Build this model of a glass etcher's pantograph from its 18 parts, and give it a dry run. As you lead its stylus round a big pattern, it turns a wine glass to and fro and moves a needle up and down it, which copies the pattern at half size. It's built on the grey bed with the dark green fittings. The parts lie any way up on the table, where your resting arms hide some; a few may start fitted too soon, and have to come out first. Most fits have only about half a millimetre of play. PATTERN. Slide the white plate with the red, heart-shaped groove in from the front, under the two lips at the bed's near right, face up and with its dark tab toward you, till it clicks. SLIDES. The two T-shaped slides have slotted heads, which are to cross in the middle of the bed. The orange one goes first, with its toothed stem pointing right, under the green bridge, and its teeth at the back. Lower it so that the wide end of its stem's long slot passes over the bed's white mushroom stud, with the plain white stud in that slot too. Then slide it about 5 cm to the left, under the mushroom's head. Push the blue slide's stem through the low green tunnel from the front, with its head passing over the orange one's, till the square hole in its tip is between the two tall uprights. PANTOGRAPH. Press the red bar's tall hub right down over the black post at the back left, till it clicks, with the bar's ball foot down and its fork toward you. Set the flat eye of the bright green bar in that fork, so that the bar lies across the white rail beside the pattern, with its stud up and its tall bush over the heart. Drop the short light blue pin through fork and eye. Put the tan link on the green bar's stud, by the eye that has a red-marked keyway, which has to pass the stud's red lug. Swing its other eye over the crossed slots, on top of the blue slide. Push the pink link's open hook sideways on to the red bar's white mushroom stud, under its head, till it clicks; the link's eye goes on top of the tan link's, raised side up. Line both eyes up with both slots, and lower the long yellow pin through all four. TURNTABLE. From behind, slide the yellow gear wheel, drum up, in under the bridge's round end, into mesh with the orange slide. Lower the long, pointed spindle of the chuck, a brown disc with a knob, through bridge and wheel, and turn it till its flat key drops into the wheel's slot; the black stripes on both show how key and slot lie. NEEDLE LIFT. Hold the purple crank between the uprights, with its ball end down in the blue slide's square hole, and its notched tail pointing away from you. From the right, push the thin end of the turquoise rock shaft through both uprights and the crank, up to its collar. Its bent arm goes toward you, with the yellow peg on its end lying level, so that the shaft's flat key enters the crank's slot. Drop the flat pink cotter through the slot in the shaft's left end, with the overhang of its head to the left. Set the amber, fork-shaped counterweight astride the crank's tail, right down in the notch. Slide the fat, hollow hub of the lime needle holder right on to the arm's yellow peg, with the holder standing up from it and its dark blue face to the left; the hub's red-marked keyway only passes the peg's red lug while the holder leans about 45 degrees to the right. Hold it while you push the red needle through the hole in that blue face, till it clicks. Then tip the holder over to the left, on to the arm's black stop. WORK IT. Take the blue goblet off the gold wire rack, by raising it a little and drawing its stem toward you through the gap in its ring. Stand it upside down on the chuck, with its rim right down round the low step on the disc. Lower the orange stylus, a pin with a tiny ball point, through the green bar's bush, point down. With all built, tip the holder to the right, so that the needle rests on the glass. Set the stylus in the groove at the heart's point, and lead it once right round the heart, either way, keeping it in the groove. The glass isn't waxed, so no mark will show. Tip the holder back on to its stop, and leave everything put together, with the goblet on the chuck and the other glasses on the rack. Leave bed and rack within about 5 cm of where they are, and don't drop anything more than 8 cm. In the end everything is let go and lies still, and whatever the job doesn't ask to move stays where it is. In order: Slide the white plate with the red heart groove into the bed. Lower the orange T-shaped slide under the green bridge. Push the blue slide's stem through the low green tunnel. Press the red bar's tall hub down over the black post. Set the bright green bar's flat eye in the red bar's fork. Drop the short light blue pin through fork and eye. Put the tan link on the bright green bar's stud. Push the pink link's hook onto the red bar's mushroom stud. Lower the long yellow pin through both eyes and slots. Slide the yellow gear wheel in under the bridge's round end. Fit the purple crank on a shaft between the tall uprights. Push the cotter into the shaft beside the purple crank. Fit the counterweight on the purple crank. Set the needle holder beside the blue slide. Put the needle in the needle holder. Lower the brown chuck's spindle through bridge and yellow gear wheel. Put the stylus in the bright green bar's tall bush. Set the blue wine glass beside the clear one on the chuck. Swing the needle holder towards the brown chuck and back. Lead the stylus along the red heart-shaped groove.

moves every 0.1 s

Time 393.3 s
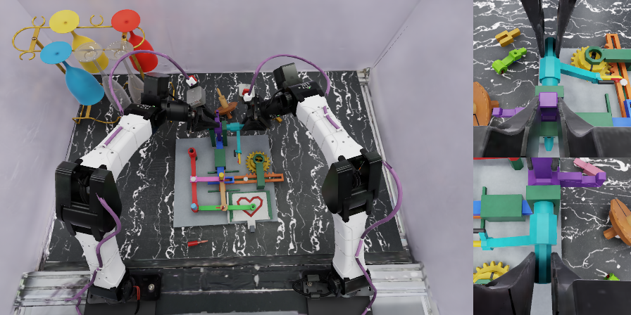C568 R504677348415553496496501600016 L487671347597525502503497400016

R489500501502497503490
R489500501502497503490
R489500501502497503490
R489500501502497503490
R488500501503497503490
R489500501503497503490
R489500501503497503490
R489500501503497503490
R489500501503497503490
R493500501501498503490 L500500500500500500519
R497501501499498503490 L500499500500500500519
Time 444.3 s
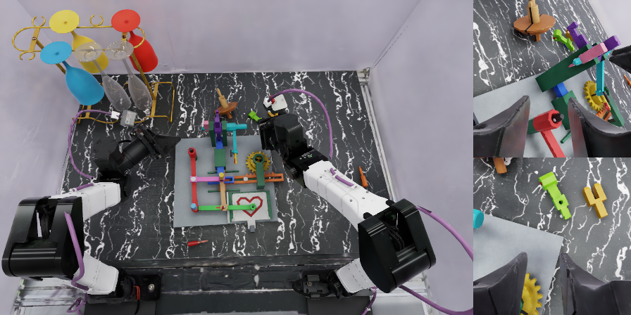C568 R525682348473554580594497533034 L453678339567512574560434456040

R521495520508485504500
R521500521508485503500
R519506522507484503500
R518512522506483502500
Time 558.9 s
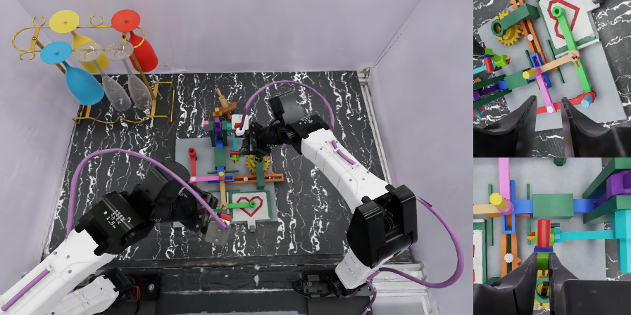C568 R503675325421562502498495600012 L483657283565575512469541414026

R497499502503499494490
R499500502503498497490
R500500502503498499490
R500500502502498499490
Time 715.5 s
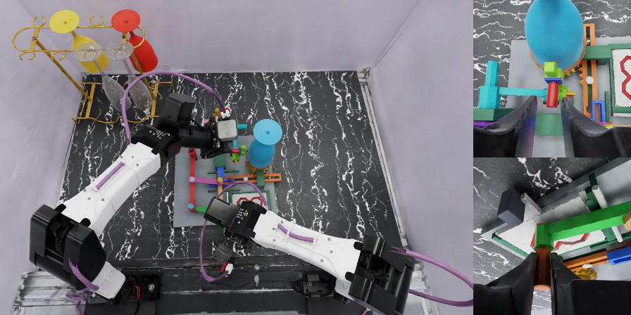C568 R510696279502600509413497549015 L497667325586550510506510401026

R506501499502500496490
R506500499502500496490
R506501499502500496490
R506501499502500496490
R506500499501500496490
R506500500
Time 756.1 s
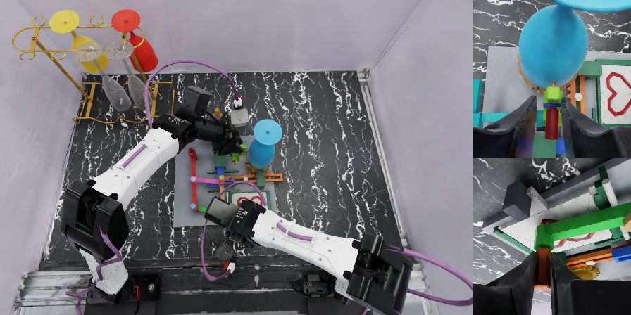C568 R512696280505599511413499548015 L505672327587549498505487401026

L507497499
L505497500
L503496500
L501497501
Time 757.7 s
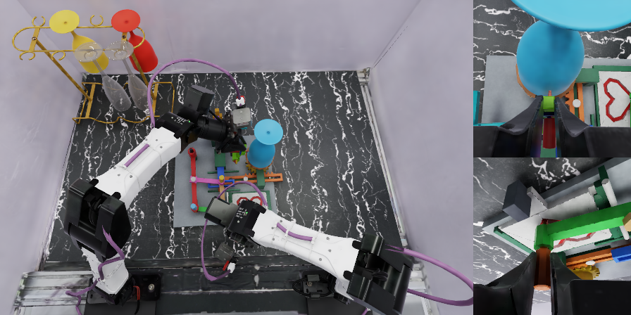C568 R512696280505599511413499548015 L507671327588547496503487401012

L498502499500499501493
L498502499500499501495
L498502499500499501495
L498502499500499501504
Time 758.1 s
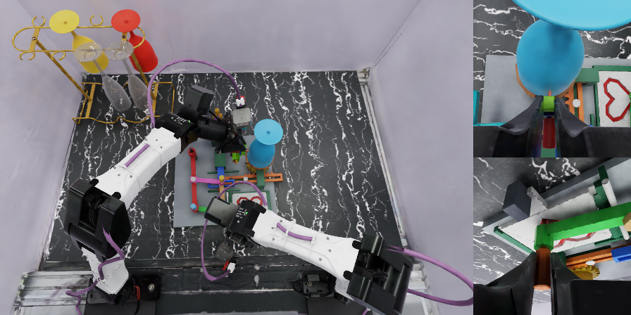C568 R512696280505599511413499548015 L507671327588547496503487401012

L498502499
L498501499
hold
hold
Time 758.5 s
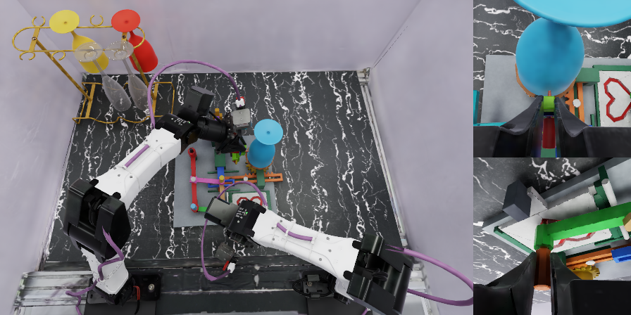C568 R512696280505599511413499548015 L507672326588547497503487401012

hold
hold
hold
hold
L498499500500500500507
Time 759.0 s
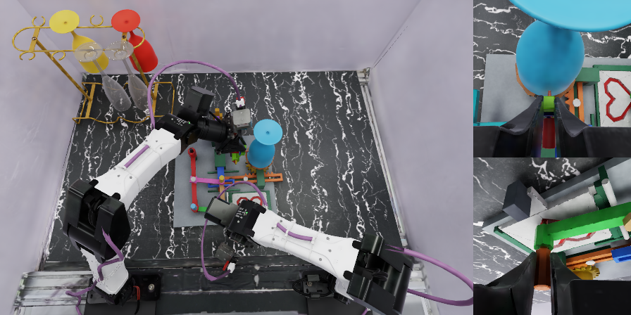C568 R512696280505599511413499548015 L507672326588547497503487401012

L496497499500501499500
L493496499500501498500
L490496499500501497500
L489496499500501496500
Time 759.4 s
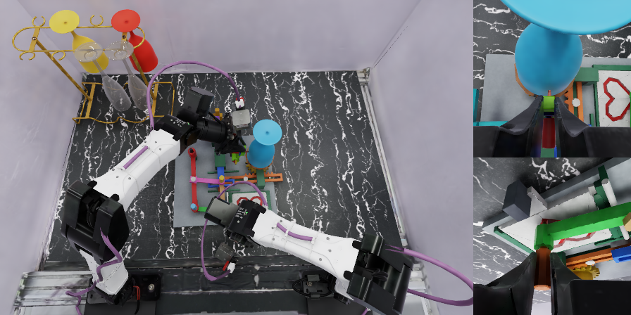C568 R512696280505599511413499548015 L507671326588547498503488401012

L486496499500502496500
L484496500499502496500
L483497499499502496500
L484498499499502496500
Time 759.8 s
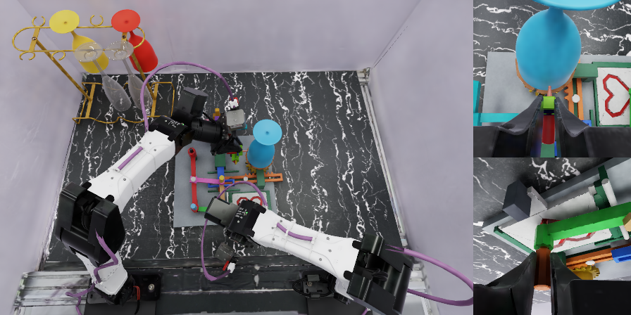C568 R512696280505599511413499548015 L504671326590545498503489401012

L483499499499502496500
L484500499499502495500
L485501499499502495500
L485502499499502495500
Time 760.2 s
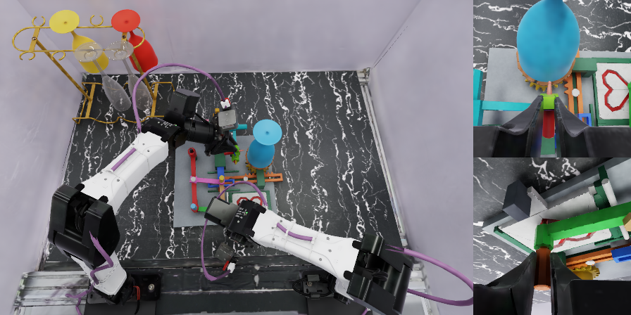C568 R512696280505599511413499548015 L500670326591542498503489401012

L485502500499502496500
L488502499499502497500
L488503499499502497500
L488505499499501497500
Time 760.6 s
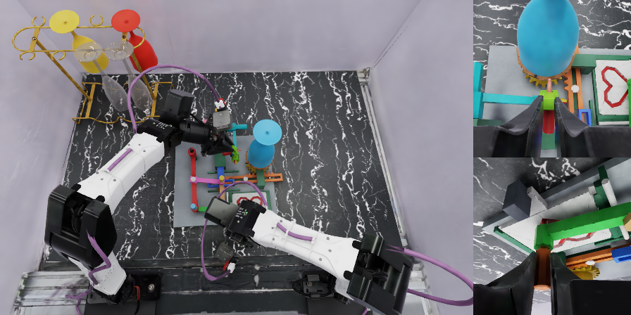C568 R512696280505599511413499548015 L498671326592540498502489401012

L488505499499501497500
L488506499
L489506499498501498500
L491506499
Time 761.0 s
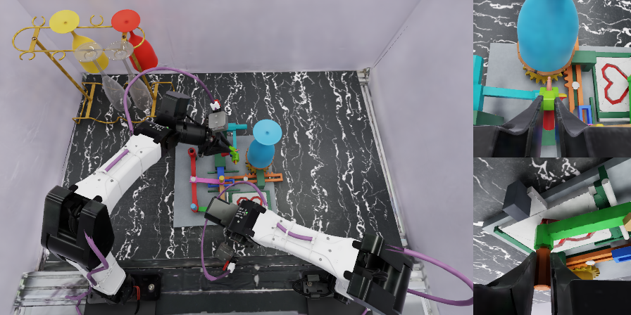C568 R512696280505599511413499548015 L496671325592539498502489401012

L492505499
L493505500
L494505499
L494504499
L494504499
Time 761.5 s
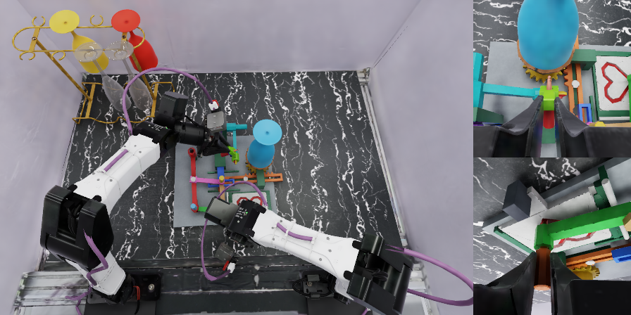C568 R512696280505599511413499548015 L495671325592538498502489401012

L495504499
L496504499
L498503499
L500503499
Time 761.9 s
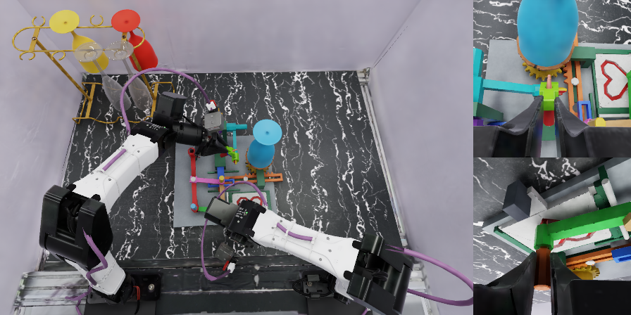C568 R512696280505599511413499548015 L494672325593538497502489401012

L500502500
L501502500
L501502500
L502502500
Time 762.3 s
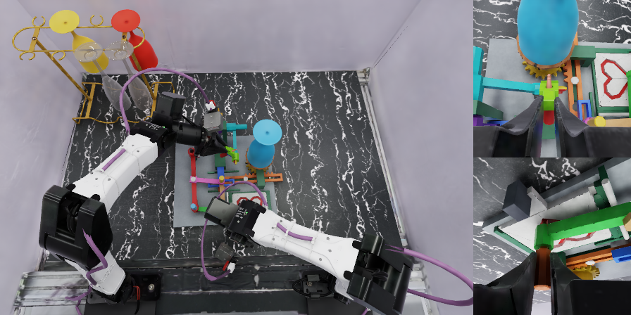C568 R512696280505599511413499548015 L494672325593538497502488401012

L502501500
L502501500
L502501500
L502501500
L502501500
hold
L502500500
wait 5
R500500500500500500528 L499500501500499500516
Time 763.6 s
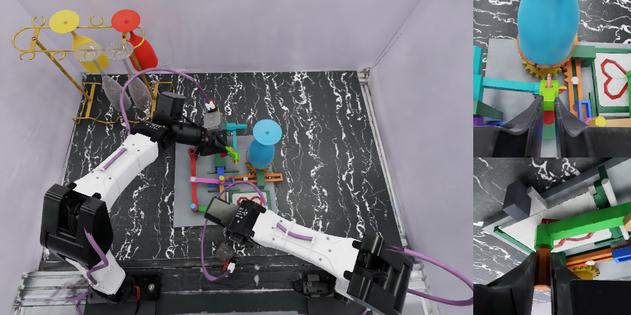C568 R511696280505599511413499548015 L494672325593538497502488401013

R500500500500500500528 L498499501500499500516
R501496499500500501526 L495494501501499500513
R512495493498500497500 L492487502503499499500
R514489492499500499500 L487479502505499499500
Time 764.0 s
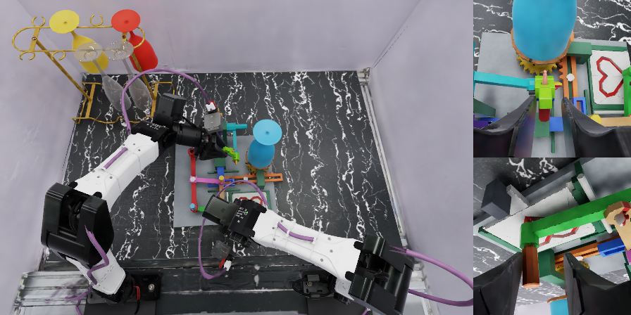C568 R508694282499599515413492548042 L493674324592539495502483402027

R514484492500500501500 L482471503507498498500
R516482491500500501500 L479462503509499498500
R520485489499500499500 L479453503511499497500
R529489487497500496500 L481447502513500496500
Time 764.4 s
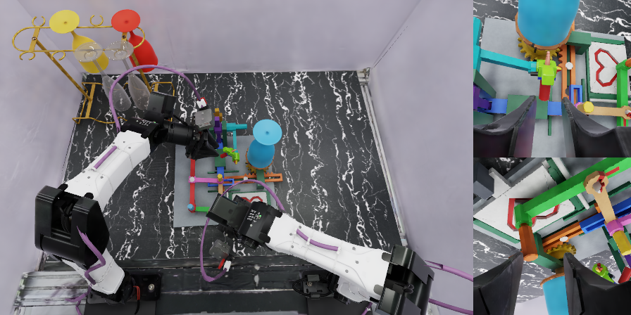C568 R506685284487597521415479547042 L486671325591541498506480402027

R537490485496501493500 L481447500513501496500
R544491483495501491500 L485454499512501496500
R548495481494501489500 L488461499511502496500
R547502479493501487500 L492468498510502497500
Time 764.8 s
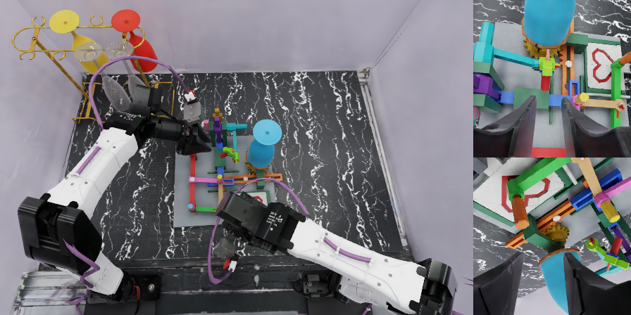C568 R508676284480595525417470547042 L482664325592540500507483402027

R545508479492501485500 L496472499510502497500
R543512479491500484500 L498474500511502497500
R542514480491500484500 L499475501511502496500
R540513481491500485500 L499475501511502496500
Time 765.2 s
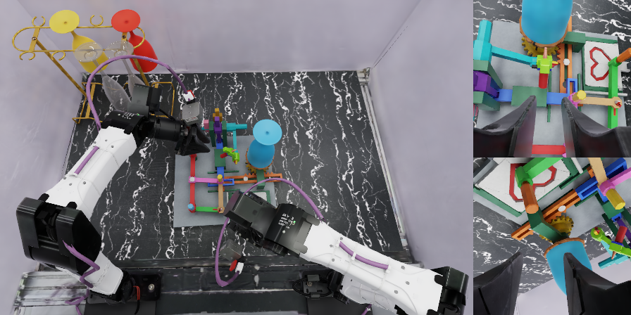C568 R512673284480594526418469548042 L481664324592540499507482402027

R537513481491500486500 L499475501511501496500
R536514481491500486500 L499477502510501497500
R535514481491500486500 L500483502508501497500
R535514481491500486500 L501493503505501498500
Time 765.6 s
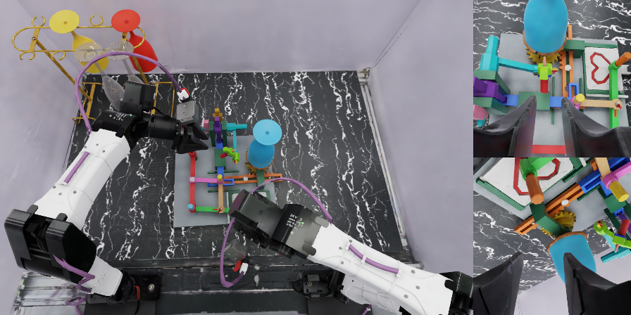C568 R514671283480594526418469548042 L481657324593537501505490401027

R533515481491500486500 L501501504
R531517482491500486500 L501504504
R529518482491500486500 L501505503
R528519482491500486500 L500505502
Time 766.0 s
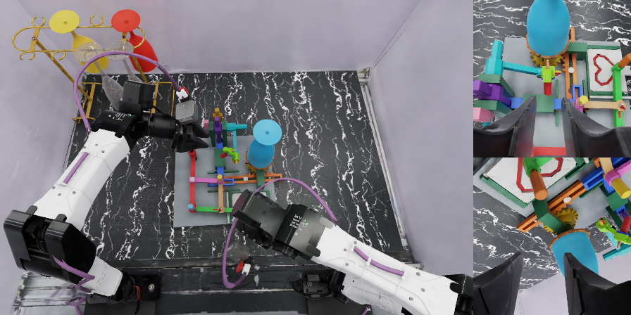C568 R516670283480594526418469548042 L481656324593536502505493400027

R528519483491500486500 L500505501
R527519483491500487500 L500506501
R526518484492500487500 L500505501
R522515486493500489500 L500505501
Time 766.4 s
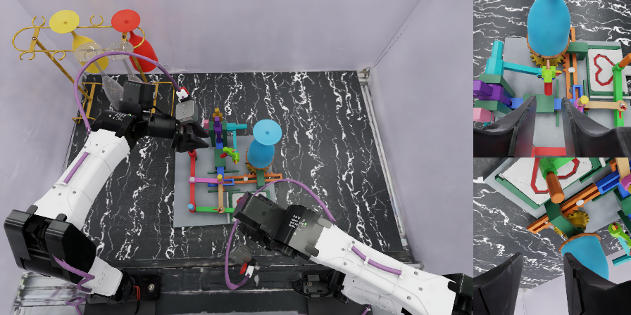C568 R519673281486596523416476549042 L481656325593536502505493400027

R516509489495500492500 L500505501
R510505493496500495500 L500503500
R506503495497500497500
R503502497
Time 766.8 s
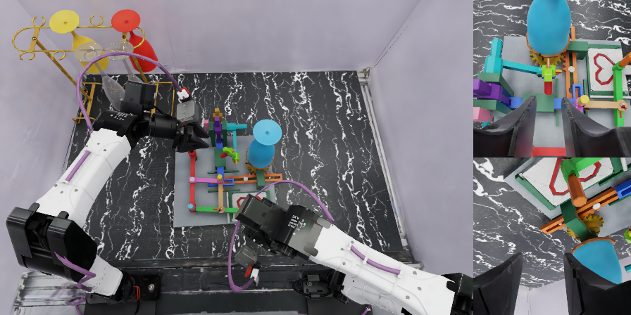C568 R523674279492598520415483550042 L481657325593537501505492400027

R500501499
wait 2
R498500501
R498500501
R498500501
R498500501
R498500501
R498500501
R498499501
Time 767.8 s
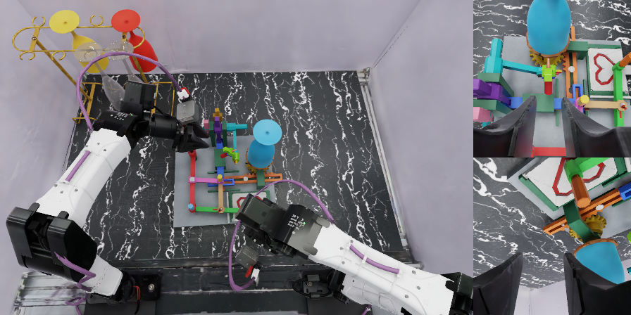C568 R523674279492598519415484550042 L481657325593537501505492400027

R498499501
R492502503501500501494
R486505505501500502494
R480511506501500502495
R476514506501500502500
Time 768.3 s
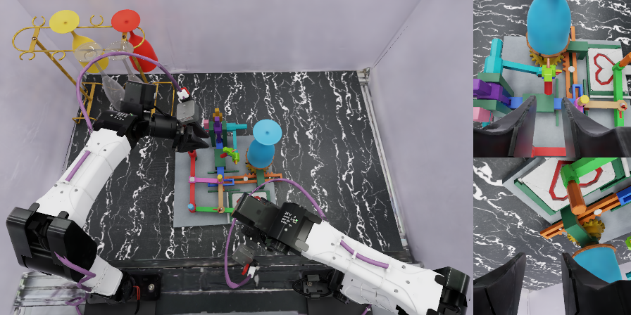C568 R521677280493598518415485550037 L481657325593537501505492400027

R474515506500500501500
R472516505
R472515504499501501500
R473512504500501501500
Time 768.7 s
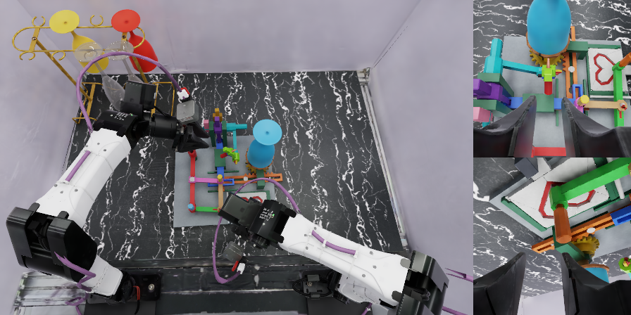C568 R515685281497599516414489549037 L481657325593537501505492400027

R477510503500501501495
R483509502499501500495
R489510500499502499500
R492509500499502498500
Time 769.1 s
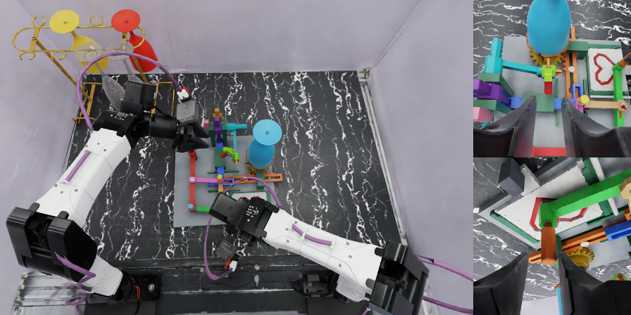C568 R512689282500599514413493549032 L481657325593537501505492400027

R493506499
R494504499499502499500
R493503499
R494504499499502499500
